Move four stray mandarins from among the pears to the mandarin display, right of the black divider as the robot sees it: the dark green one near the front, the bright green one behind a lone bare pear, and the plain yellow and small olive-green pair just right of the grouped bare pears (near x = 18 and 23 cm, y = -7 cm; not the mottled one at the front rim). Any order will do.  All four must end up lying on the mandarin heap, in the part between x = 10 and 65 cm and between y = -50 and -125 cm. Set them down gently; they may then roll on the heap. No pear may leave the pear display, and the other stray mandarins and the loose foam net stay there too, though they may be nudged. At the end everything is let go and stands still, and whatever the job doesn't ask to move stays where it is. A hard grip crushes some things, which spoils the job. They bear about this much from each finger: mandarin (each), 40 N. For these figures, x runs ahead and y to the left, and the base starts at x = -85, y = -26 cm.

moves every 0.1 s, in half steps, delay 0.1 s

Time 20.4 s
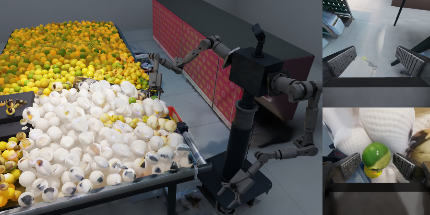C534 R485768673494591459403504525067e535736743 L583810475433566465451498587082e710753522 E463534

R500500500500500500495
R500498500500500500495
R500500500500500500495
R500500500500500500495
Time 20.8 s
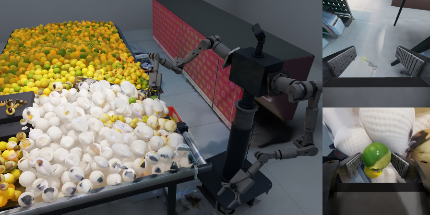C534 R485768673494591459403505525061e535736743 L583810475433566465451498587082e710753522 E463534

R500500500500500500495
R500500500500500500495
R500500500500500500495
R500500500500500500495
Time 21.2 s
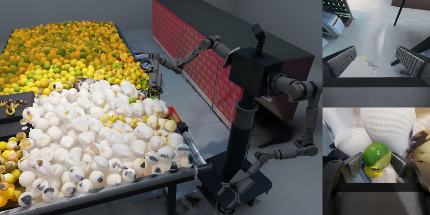C534 R485768673494591459403504524057e535736743 L583810475433566465451498587082e710753522 E463534

R500500500500500500495
R500498500500500500495
R500500500500500500495
R498500500500500500495
